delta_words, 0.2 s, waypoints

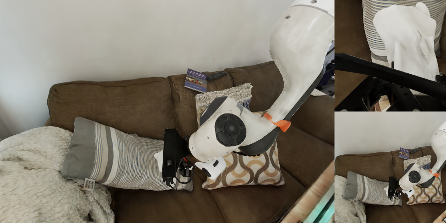R 74 498 385, -20 88 44, 3 -44 90, 41. Camera 947, 3 57 82, 100 -5 0

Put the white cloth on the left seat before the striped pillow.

R left 24 down 36 near 20 tipaway 7 ccw 6 close 39
